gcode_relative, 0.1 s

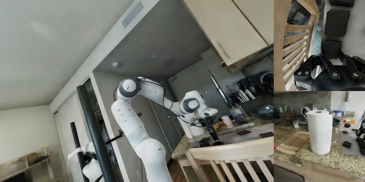R 426 -33 25, -1 0 -100, 75 66 -1, 44. Camera -203 -599 346, 41 89 22, 87 -31 -38

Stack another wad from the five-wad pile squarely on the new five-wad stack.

G91 G1 X0.1 Y-0.1 Z3.0 A-0.2 B0.1 C0.0 S74.2
